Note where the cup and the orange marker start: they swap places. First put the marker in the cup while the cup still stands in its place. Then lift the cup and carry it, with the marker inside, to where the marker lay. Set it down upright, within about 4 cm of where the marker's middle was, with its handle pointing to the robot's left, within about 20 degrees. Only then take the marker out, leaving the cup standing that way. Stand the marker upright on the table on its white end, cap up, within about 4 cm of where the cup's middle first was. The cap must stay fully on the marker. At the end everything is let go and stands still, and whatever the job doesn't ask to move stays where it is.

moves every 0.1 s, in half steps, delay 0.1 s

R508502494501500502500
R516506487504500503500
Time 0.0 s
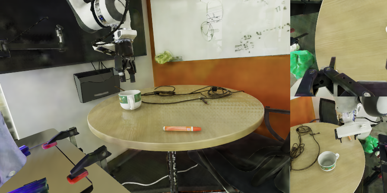C514 R479527419503597477534521592088e429392351

R538512469507498510491
R558518455512496514491
R552516457512496514494
R557518453513498516492
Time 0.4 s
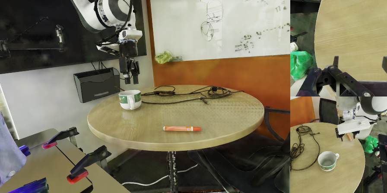C514 R485528416500598479533520592079e431392350

R557520453513496516492
R560522451515496517494
R565526446516496519492
R568528445516496519492
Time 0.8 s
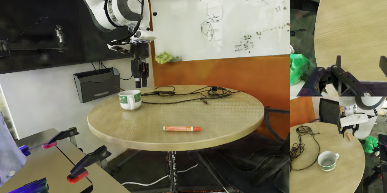C514 R494531408492599485531517594070e435393349

R570528448516496519494
R572528452516496519491
R574530455516496519491
R573532458516496519494
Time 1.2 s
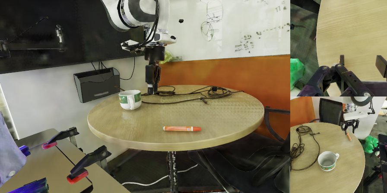C514 R504535398484598492528512595056e442395347

R572534456515496521500
R570536457515496521500
R571536459514496522500
R569540460514498522500
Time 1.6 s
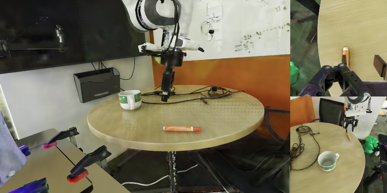C514 R514540391477597499527508596053e449398347

R565540464514498522500
R557536471515498519500
R550532479513498516500
R534520492509498513500
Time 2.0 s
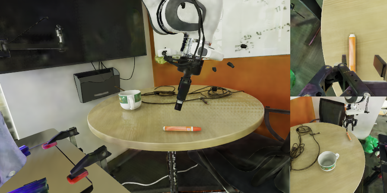C514 R524546382468595504526504596053e460406346

R525514496508498512500
R521510501508498512500
R520510499507498510500
R519510497507498510500
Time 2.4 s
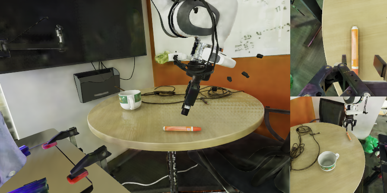C514 R528549380464593506526503597053e465410345

R516508496509500509500
R514508497509500509500
R514506497508500507500
R514506497506500508500
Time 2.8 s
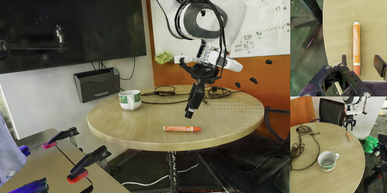C514 R530551378462592508525502597053e468413345

R510502502505500506500
R505500506505500506500
R502498508505498506500
R500496509505498506500
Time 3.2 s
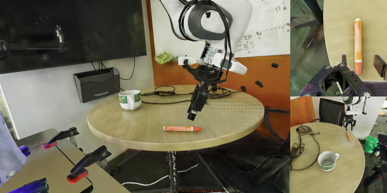C514 R532552377461592508526502597053e470414344

R499494507505500504500
R499494507505500504500
R500496504
R500498504
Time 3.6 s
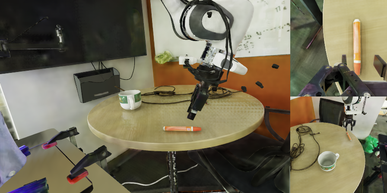C514 R532552378460591509525501597053e470415344

R501500502
hold
hold
hold
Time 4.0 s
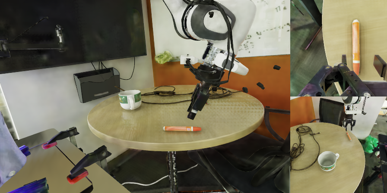C514 R532552378459590510525500597053e471415344

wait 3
R496508500
R492518502
R485542506
R477564507
R477572507
R478570505
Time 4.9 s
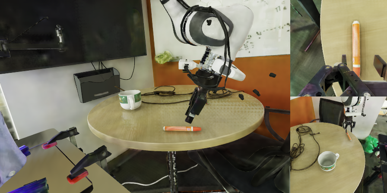C514 R530557379457590510525501597053e472417345

R483552502
R488536502
R494520501500498496460
R496508500502498495460
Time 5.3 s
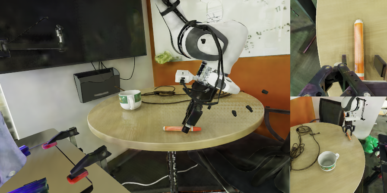C514 R527565380457590510525501597052e474421346

R499504498499498494460
R499502498499500494460
R498502496499500494469
R498502496500500496479
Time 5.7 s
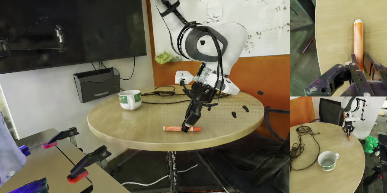C514 R527565380457590511524500597021e474421346

R495502496498500496485
R495502496498500496485
R495502496498500496485
R495502496
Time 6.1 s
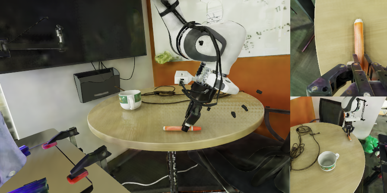C514 R527565381458590511525500597015e474421346

R495502496
R495502496
R495502496
R496490497
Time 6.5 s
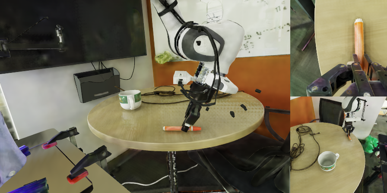C514 R527565380460591511525500597015e473420346

R498480496
R495446503499502498490
R494412510
R480386540496510488490
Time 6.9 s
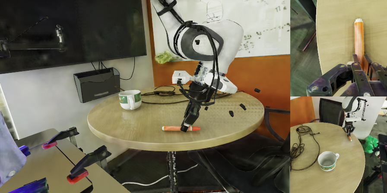C514 R526564380460591510525500597015e472418346

R463370564493518481490
R447386577491522478490
R440406580490522476490
R441426573490522476490
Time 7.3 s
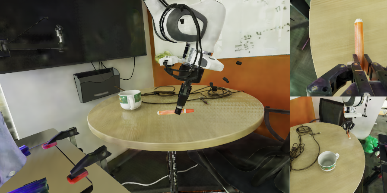C514 R523551388467594510530500595015e463409347

R460450545494518483490
R467454540494516483490
R470454542491518482490
R467450553489520479490
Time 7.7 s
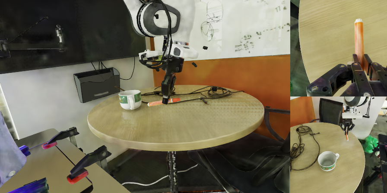C514 R514544399478597510539500592015e452401349

R476454544491514482490
R470454551491514482490
R471452553491516482490
R466450560487520480490
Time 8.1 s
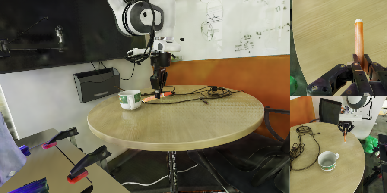C514 R508540407487599507546500589015e445397350

R477458548492514484490
R473458552492516484490
R475460556489518483490
R470458565487520480490
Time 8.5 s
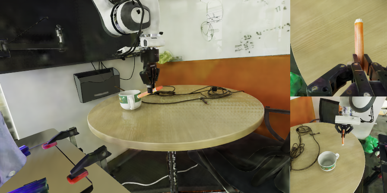C514 R502536416495600502552501585015e439395352

R480464553491514482490
R477464559489514483490
R480464562489516483490
R477462573485520481490
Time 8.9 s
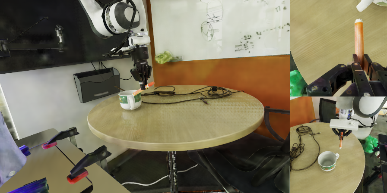C514 R495534424503600498558500582015e434395354

R486466557488516486490
R486468564485516485490
R487472565485518483490
R482474579482520482490
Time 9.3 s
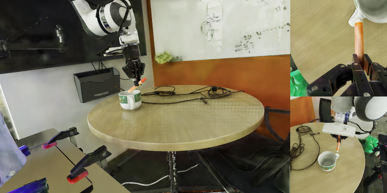C514 R489531431509599494563500578015e431395356

R491480565485516485490
R490484573485516483490
R496486570485516483490
R496484570483516484490
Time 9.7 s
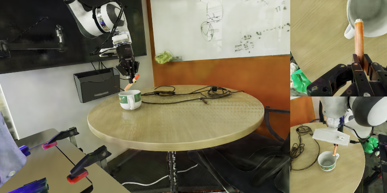C514 R481528441514598486569500573015e428397362

R496484570485516485490
R505486554488512486490
R510488546489510488490
R514488540490510489490
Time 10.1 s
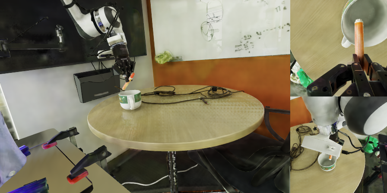C514 R477527448518596480572501569015e426400367

R513486538490510489490
R512484537490508489490
R511484535492508488490
R513486534493506490490
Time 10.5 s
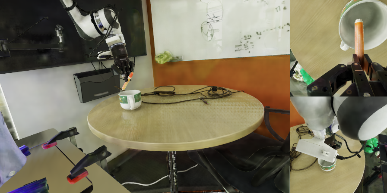C514 R475527451519595477574501567015e426402371

R512486532493506490490
R514486531493508490490
R516486526493506490490
R518486522494506492490
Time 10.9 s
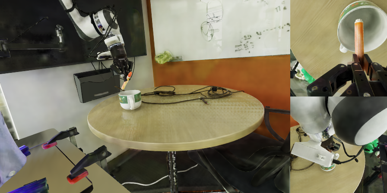C514 R474527454520595475575501566015e425404373

R520486517495504494490
R521486514496504493490
R520486512496504493490
R518486513496504493490
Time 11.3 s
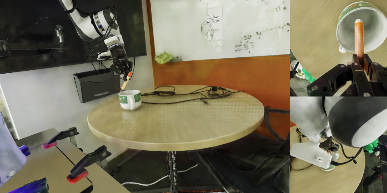C514 R474527455521594474576501565015e425405374

R515488515497502495490
R511492512
R505496509
R502500504
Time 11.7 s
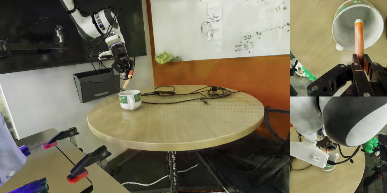C514 R476525456523593472577500564015e426406375

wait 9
R500508496
R502516495
R507546492
R512572489
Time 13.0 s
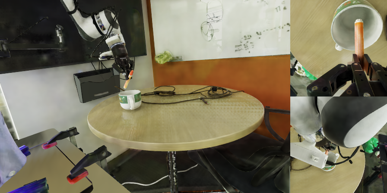C514 R476526456523593472577500564015e426407376

R514596493
R515608494
R515588499
R513574503
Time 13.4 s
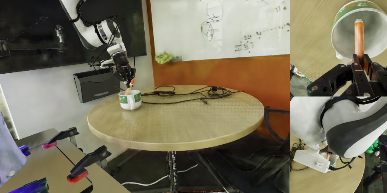C514 R477538454523593471576501564015e427410379

R512560505
R511548508
R511540508
R511528508504502498523
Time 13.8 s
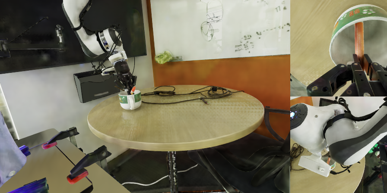C514 R477547454523593471576502564015e428414382

R514518509504502498523
R513510511504500498522
R513506511504500500514
R512506510504500500505
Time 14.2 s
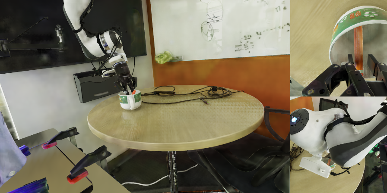C514 R477549454523593470577501564035e428416383

R512508510
R510508506
R507508505
R504504503
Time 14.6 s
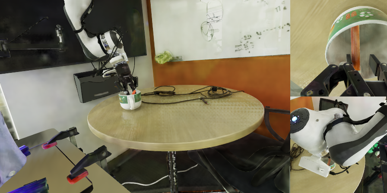C514 R478549455523593472577500564038e429416383

hold
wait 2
R496490502
R496482502
R493462504505500504500
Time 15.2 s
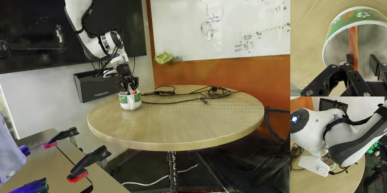C514 R479550455523593472577500564038e429416384

R489444506510500511500
R494426514519500519500
R496416522528500528500
R504432525529500530500
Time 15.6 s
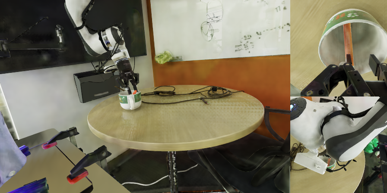C514 R480544459520595478577498564038e430414382

R508452520524500526500
R504474516520498521500
R497488515516498519500
R489494513510498515500
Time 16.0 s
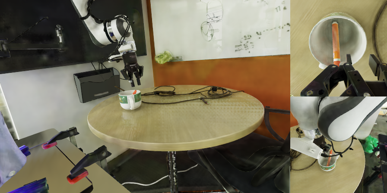C514 R484537464510599490577498564038e435411377

R489494513509498513500
R489494514509500513500
R493496517509500513500
R498496517509500513500
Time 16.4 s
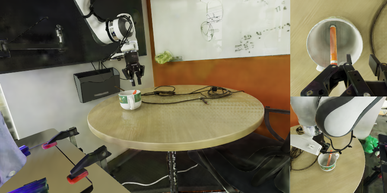C514 R485537465507600494577499564038e436411376

R498498519511500512500
R498500519508500512500
R494502514507498510500
R489504510504498507500
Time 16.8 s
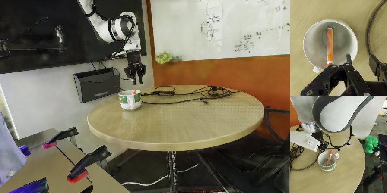C514 R487536467503600498577499564038e438411375

R487504509504500507500
R486502507503500505500
R488502506503500505500
R491500505
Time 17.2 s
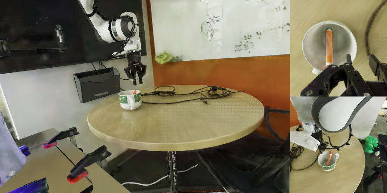C514 R486536468502600499577499564038e439411375

R494500501
hold
hold
hold
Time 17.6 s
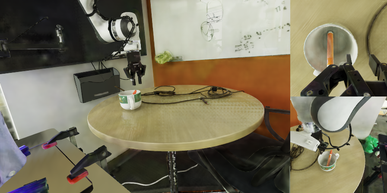C514 R485536468500600500577500564038e439412375

hold
R500510500
R498518501
R498542501
R496564502
R498572501
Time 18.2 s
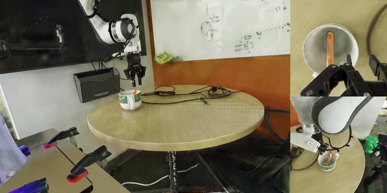C514 R485539468500600500577500564038e440413376

R498572501
R501554502
R502538504
R503518505500500500462
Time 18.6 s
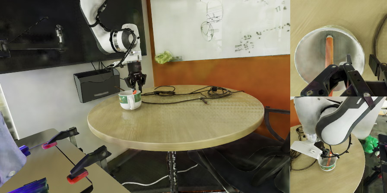C514 R484549468500600500577500564038e441417379

R505506504500500500462
R505500504499500498466
R504498503499500498475
R501498502499500498485
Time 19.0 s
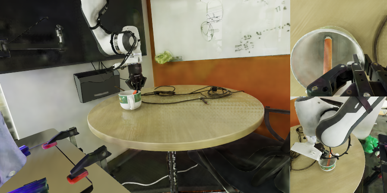C514 R485551468500600500577500564011e442419380

R500500500499500498494
R500500500499500498494
R500500500499500498494
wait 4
R500488500
R500474500
R503448492500488500494
R507424483500478500494
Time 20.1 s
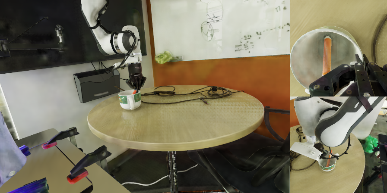C514 R485551469500600500576500565006e442418380

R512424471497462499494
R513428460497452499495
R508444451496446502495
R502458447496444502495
